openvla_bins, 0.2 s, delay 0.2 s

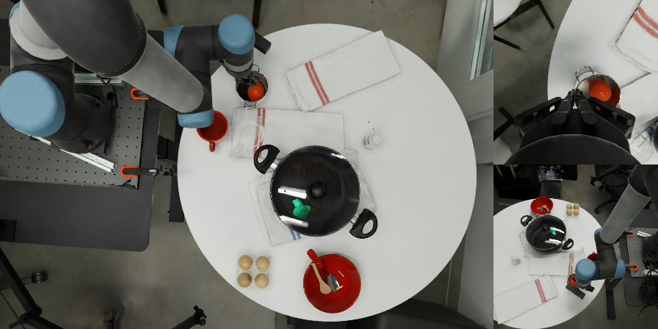R -21 -252 1018, 0 8 100, 81 58 -4, 4. Camera 1058, 0 -8 -100

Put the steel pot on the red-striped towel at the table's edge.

141 124 117 128 128 128 0
